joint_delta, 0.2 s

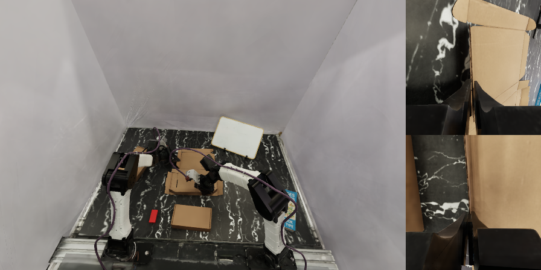R joints 39 115 77 -36 -28 -43, 273 -7 28, -11 51 -86, 99 -1 -13, 3. L joints -4 125 71 11 33 -37, 486 159 22, 57 -59 -57, 3 -68 73, 2. Camera -104 6 887, 68 0 -73, 3 -100 3

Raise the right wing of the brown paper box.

R501504507488488493498 L499500500493504501499
